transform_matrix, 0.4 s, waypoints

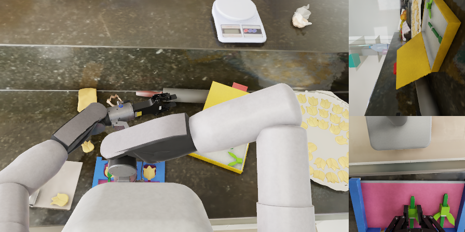R 270 56 24, 0 0 -100, 5 100 0, 15. L 573 -86 86, 31 -95 0, 0 0 -100, 29. Camera -7 11 846, 56 -11 -82, -6 -99 9
right matrix: -0.999 0.053 0.002 0.270 0.053 0.999 0.004 0.056 -0.002 0.004 -1.000 0.024; gripper: 0.015
left matrix: -0.952 0.000 0.306 0.573 -0.306 0.003 -0.952 -0.086 -0.001 -1.000 -0.002 0.086; gripper: 0.029

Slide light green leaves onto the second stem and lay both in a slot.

right matrix: -0.999 0.051 0.005 0.269 0.051 0.999 0.000 0.055 -0.005 0.001 -1.000 0.020; gripper: 0.027
left matrix: -0.952 -0.002 0.305 0.572 -0.305 0.001 -0.952 -0.086 0.001 -1.000 -0.001 0.086; gripper: 0.030
